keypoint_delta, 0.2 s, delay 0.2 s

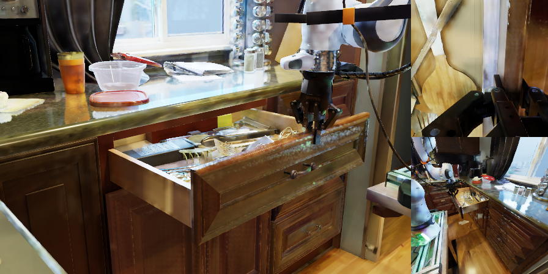R 264 303 945, 0 100 -1, 66 0 -75, 19. Camera 245, 0 30 95, 100 0 0

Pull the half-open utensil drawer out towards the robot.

R564499433512500485488500514
